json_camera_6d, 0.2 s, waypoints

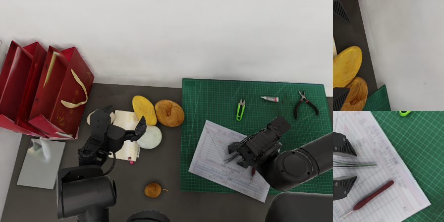R 260 168 831, -1 31 95, 58 78 -25, 38. L -129 -1 779, 26 -54 80, 94 32 -9, 108. Camera 856, 1 -32 -95
{"right": {"position": [0.260, 0.168, 0.831], "rotation": [0.815, -0.547, 0.190, 0.579, 0.776, -0.251], "gripper": 0.038}, "left": {"position": [-0.129, -0.001, 0.779], "rotation": [0.208, -0.781, -0.589, 0.942, 0.321, -0.093], "gripper": 0.108}}

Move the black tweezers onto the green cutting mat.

{"right": {"position": [0.260, 0.168, 0.832], "rotation": [0.815, -0.548, 0.189, 0.580, 0.776, -0.250], "gripper": 0.000}, "left": {"position": [-0.129, -0.001, 0.779], "rotation": [0.208, -0.781, -0.589, 0.942, 0.321, -0.093], "gripper": 0.108}}
